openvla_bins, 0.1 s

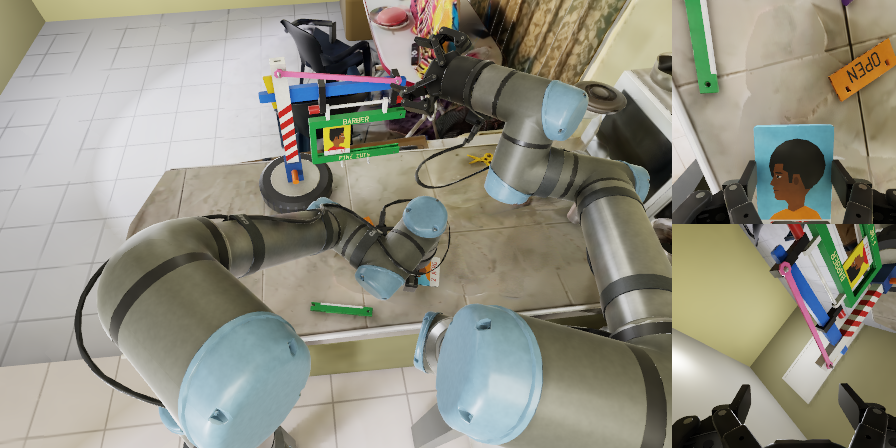R 130 -304 741, -64 -46 61, -47 87 17, 87. L 179 109 958, 6 39 92, 15 -91 38, 74. Camera 945, -3 -56 -83

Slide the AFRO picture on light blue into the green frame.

125 132 124 129 130 121 254 131 110 128 144 134 144 97
